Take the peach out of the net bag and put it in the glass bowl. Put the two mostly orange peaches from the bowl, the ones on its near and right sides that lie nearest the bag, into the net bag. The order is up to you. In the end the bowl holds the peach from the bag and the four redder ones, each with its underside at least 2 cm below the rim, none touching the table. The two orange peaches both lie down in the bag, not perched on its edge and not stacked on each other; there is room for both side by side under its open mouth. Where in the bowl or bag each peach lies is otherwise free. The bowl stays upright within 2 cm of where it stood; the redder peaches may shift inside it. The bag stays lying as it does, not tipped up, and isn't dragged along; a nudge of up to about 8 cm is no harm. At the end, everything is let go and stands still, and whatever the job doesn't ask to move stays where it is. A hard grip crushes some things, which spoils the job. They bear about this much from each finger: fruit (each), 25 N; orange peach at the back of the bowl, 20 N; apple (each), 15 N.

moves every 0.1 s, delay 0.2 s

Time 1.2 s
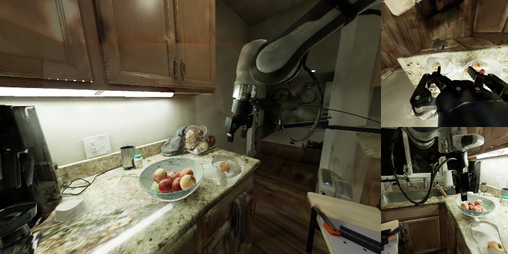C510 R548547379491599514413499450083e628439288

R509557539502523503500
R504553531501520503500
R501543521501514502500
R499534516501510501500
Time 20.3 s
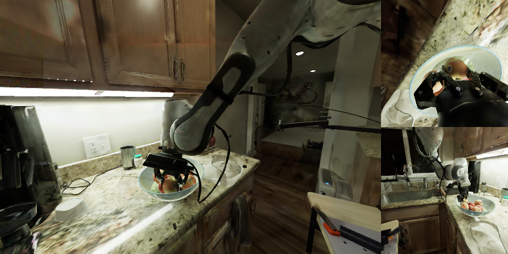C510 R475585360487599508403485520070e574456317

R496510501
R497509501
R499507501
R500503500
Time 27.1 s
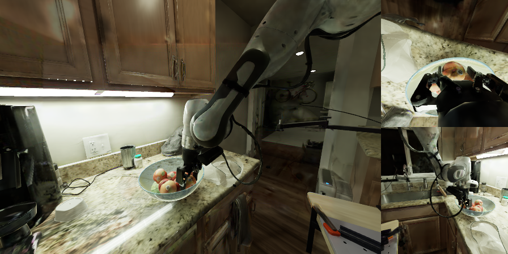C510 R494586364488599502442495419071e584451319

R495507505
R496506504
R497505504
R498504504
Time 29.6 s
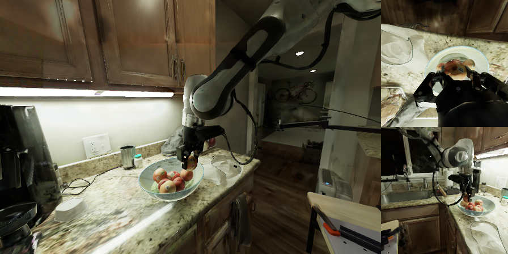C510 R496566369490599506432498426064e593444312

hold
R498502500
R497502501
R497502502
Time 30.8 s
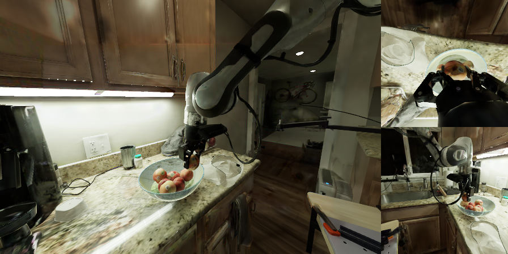C510 R498565368490599506434498425064e594444311

R497500501
R498499501
hold
hold
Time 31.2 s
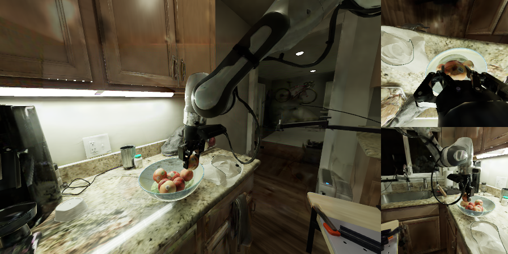C510 R497565369489599506434497425064e594444311

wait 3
R511496507500504500500
R521492514501507500500
R538488525502513501500
R552484533503517501500
R566485538503521502500
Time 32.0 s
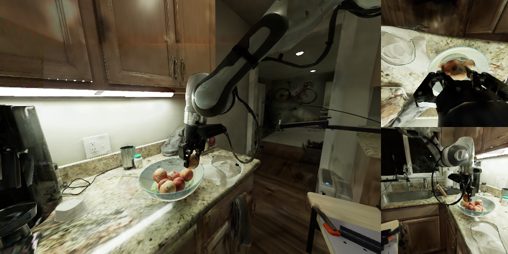C510 R499565373489599506431497428064e595443311

R573487539504523502500
R574496540504524503500
R572506540505524503500
R555529535505524503500
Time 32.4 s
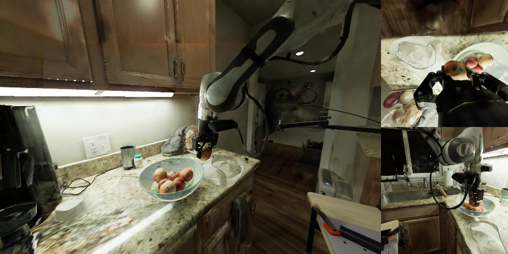C510 R517562387490599510417498444064e600442311

R538549530505524503500
R517562526505519502500
R502570525503513501500
R494565527502508500500
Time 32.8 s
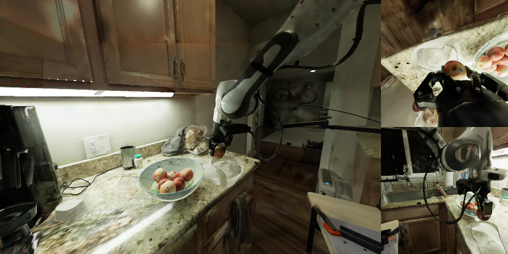C510 R531571398490598516407497464064e601443315

R490557532502505500500
R490545531502503500500
R491536528503502500500
R494526521
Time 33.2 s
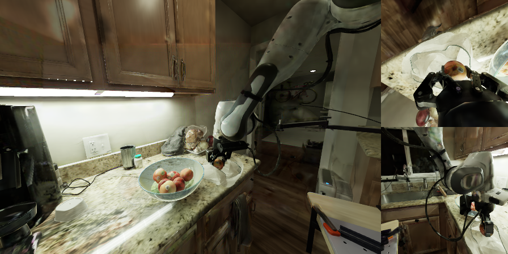C510 R530590404491598517405496470064e592450326

R496519515
R498510510
R499505507
R500502504502500499510
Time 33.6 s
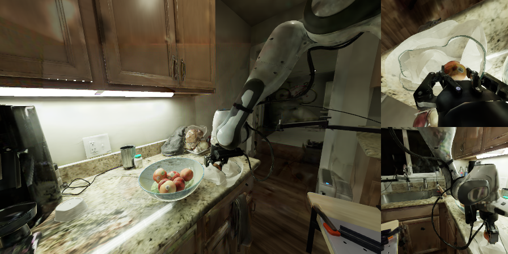C510 R528597409490598517405496470065e588455332

R501503503502500499510
R502503502501500499507
R502503502
R502503501
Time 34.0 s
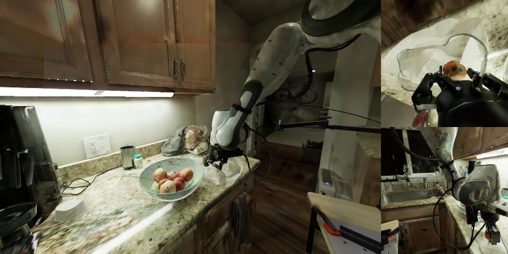C510 R528597410490598518405496470074e587456333

R502502501
hold
hold
hold
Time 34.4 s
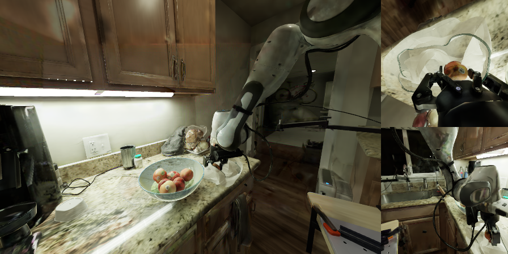C510 R528597410491598518405497470074e587456333

hold
R502490494
R503482489
R506466481500503500500
R509451472499505500500
R514441464497515502500
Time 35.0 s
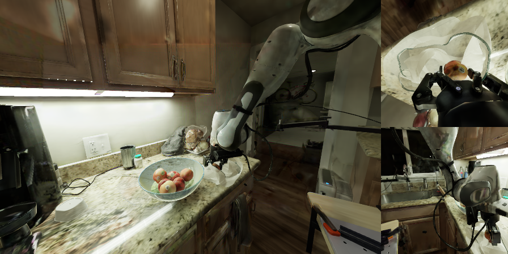C510 R528596410490598519404496471074e588454331

R517435460494524503500
R518433460492531504509
R517433461491534505509
R502440462490536506506
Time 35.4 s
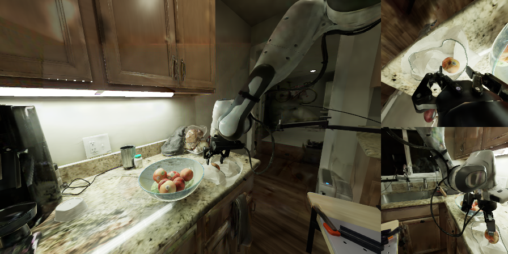C510 R529580404491598519401493490077e595447322

R488447462490537506500
R470463463490537506500
R457474466490537507500
R448486470489536507500
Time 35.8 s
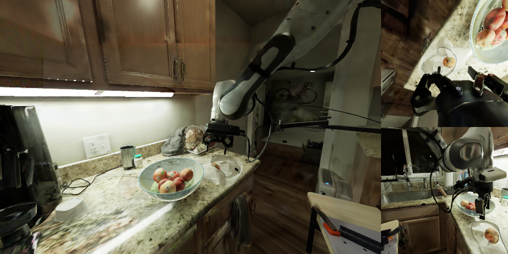C510 R527564397492598516405487527083e601442312

R443494473489536506500
R441503478488536506500
R439510481488537506500
R444519485489535505500
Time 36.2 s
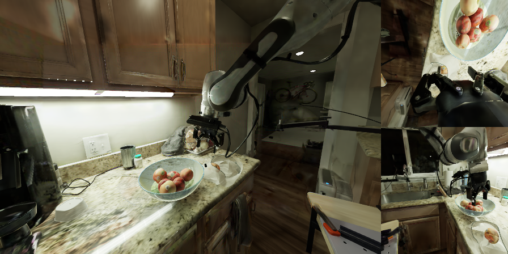C510 R511559390489598513422483561083e598443311

R450525488489532505500
R463527491491523503500
R473526494493515502500
R483518496495509502500
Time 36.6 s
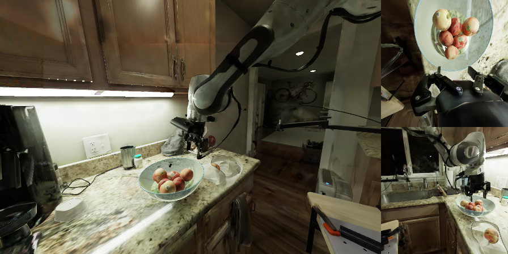C510 R498565387487599510447485583083e590447315

R488509496496505502500
R491502495496502502500
R493499494497501502500
R494498494497501502500
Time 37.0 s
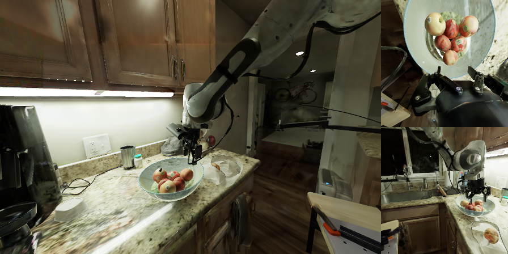C510 R495570388488599509453486587083e586449318

R495499493497501502500
R496499493497500501500
R497500495
R499500496
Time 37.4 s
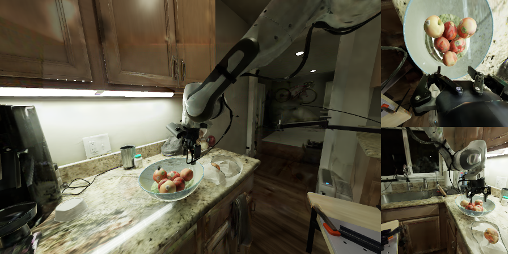C510 R494569387487599508455487588083e585450318

R501500498
hold
hold
hold
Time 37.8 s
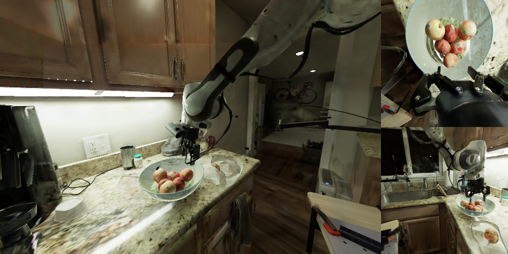C510 R493569386486599507454487588083e585450318

hold
hold
hold
R498511501500499499500
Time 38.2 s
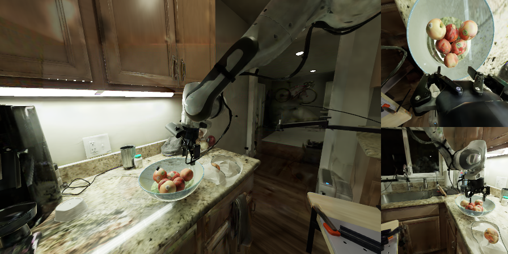C510 R493569386487599506453488588083e585450319

R496522502499498498500
R494536502498497496500
R492547503498496495500
R491550504499497497500
R491548505500498498500
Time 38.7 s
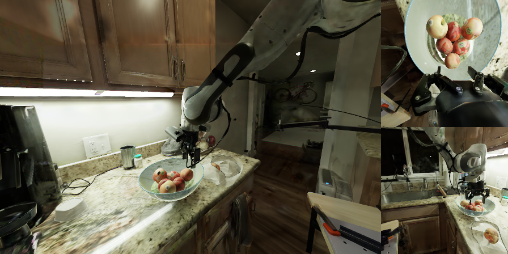C510 R493577386490599504451491587083e582453321

R490538506
R491528506
R491515505502499502500
R493506504503499502500
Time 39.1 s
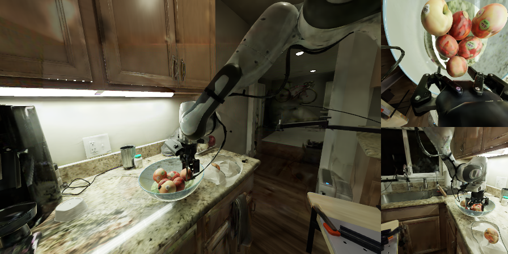C510 R492590386493600502450495586083e576458325

R494501503503499502476
R495499502502499502476
R496499502502499502480
R496500501502500502489
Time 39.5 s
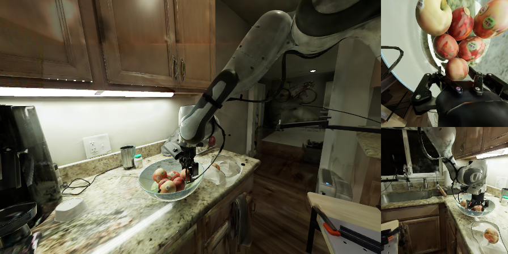C510 R492591387493600502449495586070e574460326

R498501500
hold
hold
hold
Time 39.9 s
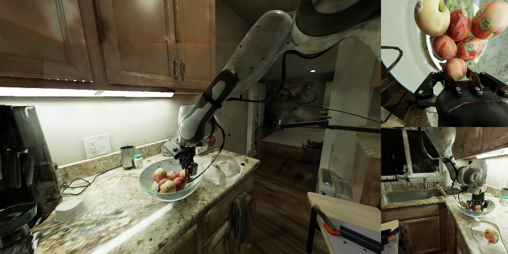C510 R491591387491600503449493586060e574460326

hold
hold
hold
hold
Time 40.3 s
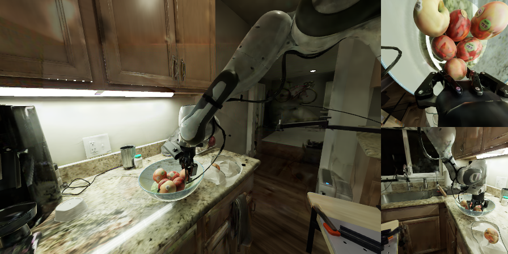C510 R490591387491599504449492586060e574460326

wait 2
R502491498
R502483498
R505467498501499499500
R508452498501498499500
R514438499502491498500
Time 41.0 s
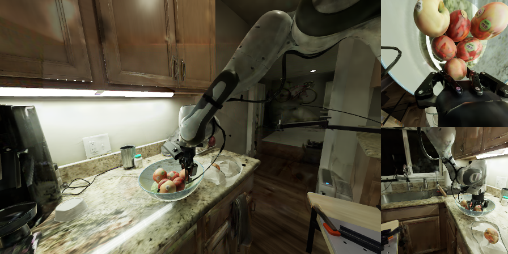C510 R490591387490599504449492586060e575459325

R520431500503485496500
R527435502503482495500
R530443504502482495500
R527462504501487496500
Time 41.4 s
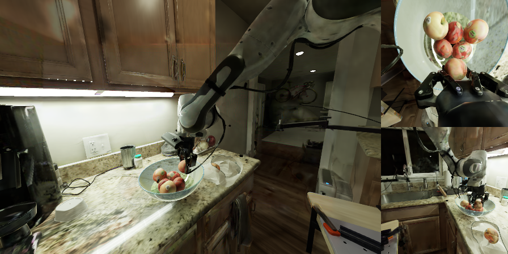C510 R490575387490599506441489580060e580454322

R523477503501492497500
R519488503500495497500
R516493502500497497500
R513493503500498497500
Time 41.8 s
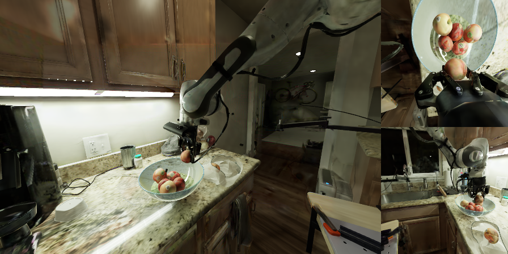C510 R493567387491599506433489574060e585450319

R512491504500498498500
R511491503
R508492502
R505495500
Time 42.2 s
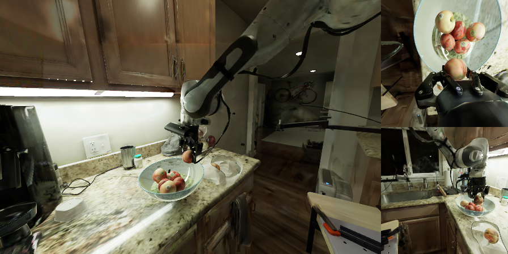C510 R496567388492599506432490573060e586449318

R501498499
hold
R499502499
R498502499
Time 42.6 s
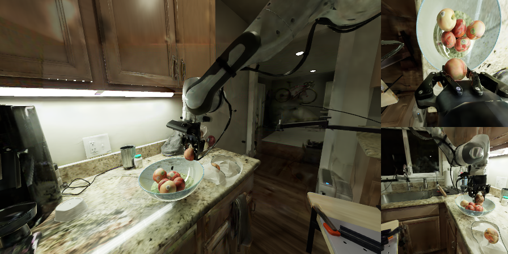C510 R497565388493600506432490572060e587449318

R498502500
R497501500
R497501500
R497501500
R497501500
R497501501
R498501501
R498501501
R498501501
R498501501
R498501501
R498501501
R512497505501492499500
R526493508503485498500
R547489513505475497500
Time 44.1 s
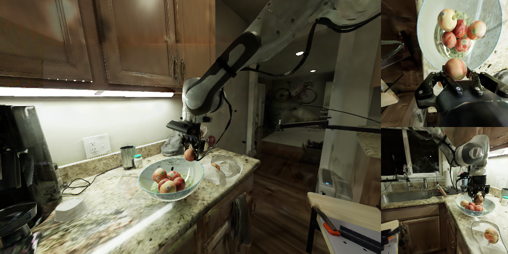C510 R497565388493600506430491571060e588448318

R565485514506469497500
R577484514507464497500
R582485512507462497500
R583488509507461496500
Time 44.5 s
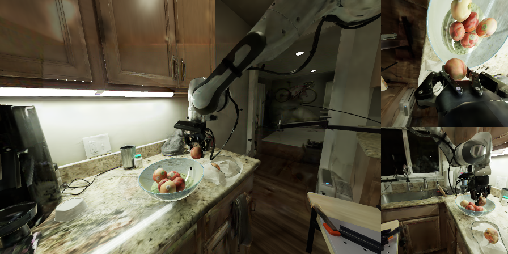C510 R510564394495599508413491549060e593446316

R582492507508461496500
R580498508508461497500
R578504509508461497500
R565521511508460497500
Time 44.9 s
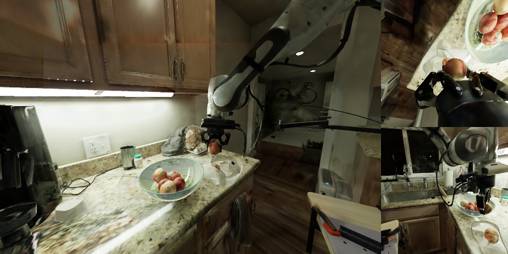C510 R532563400495599513401493511060e602442312

R551535512508460497500
R528551515506466497500
R510562518505471498500
R497563526503482499500
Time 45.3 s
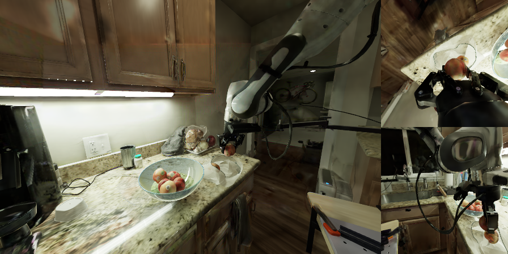C510 R549571404493598518404498471060e605442313

R492562533502490500500
R491552534501496500500
R490544533
R492531526
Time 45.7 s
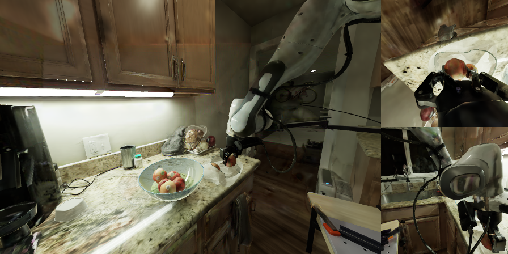C510 R548589409492598518410501457060e597447324

R494522519
R496511513
R498504509
R499500506
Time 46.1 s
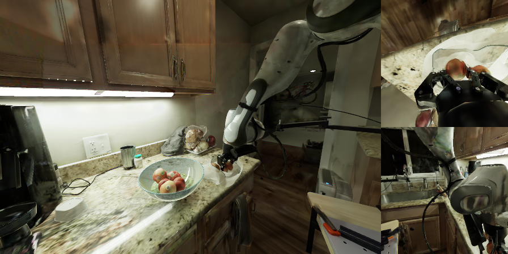C510 R546598415492598518410501456060e591453332

R500500504
R500500504
R500500504
R500500504
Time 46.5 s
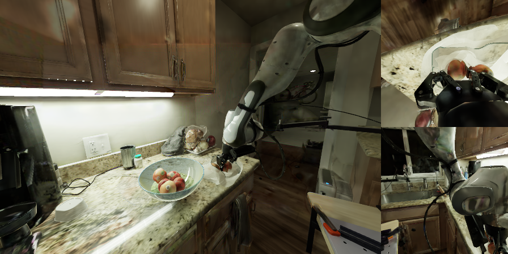C510 R546597415492598519410501456060e591454333

R500500503
hold
hold
hold
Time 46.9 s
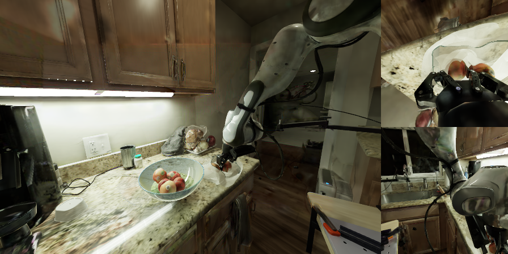C510 R546597416491598519410500457060e591454333

hold
R500500499500500500510
R500500499500500500510
R502494495500500500507
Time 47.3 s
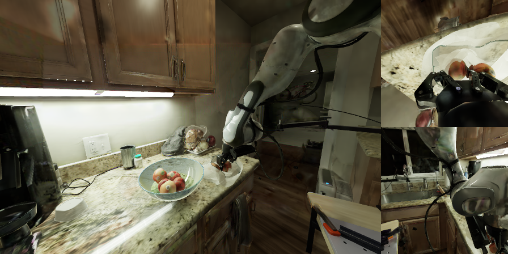C510 R546597416491598519410500457062e591454333

R503488491
R506473483
R508459475
R512441465
